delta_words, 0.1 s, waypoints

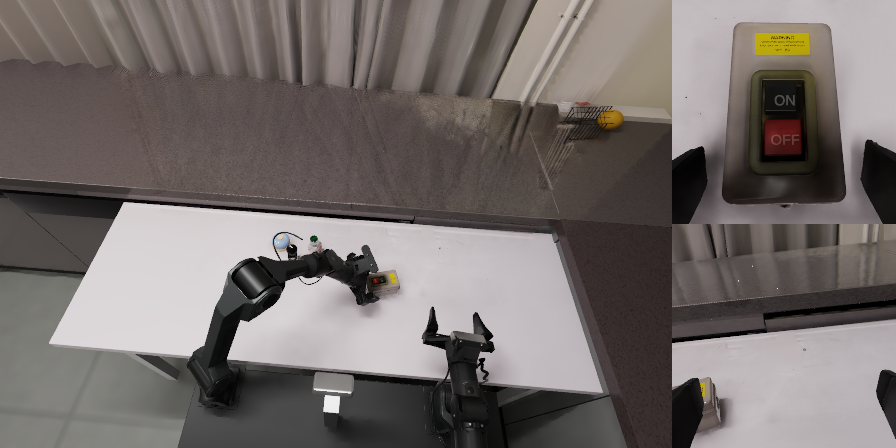R 306 842 316, 10 16 98, 99 7 -11, 100. L 123 980 463, 61 78 11, 19 -1 -98, 92. Camera 1015, 2 82 57, 100 -2 0

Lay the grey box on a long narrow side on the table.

L right 6 down 12 away 3 tipaway 1 close 5
